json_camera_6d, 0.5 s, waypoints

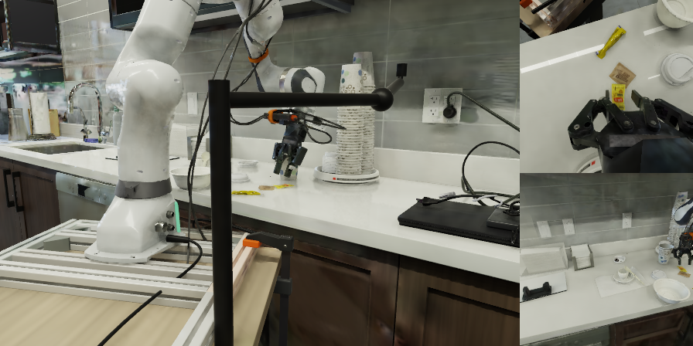R 72 -1 1256, -31 95 -3, -56 -15 81, 52. Camera 283, 0 -98 -19
{"arm": {"position": [0.072, -0.001, 1.256], "rotation": [-0.767, -0.271, -0.582, -0.563, -0.153, 0.812], "gripper": 0.052}}

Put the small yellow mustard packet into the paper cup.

{"arm": {"position": [0.074, 0.030, 1.266], "rotation": [-0.761, -0.282, -0.584, -0.562, -0.162, 0.811], "gripper": 0.051}}
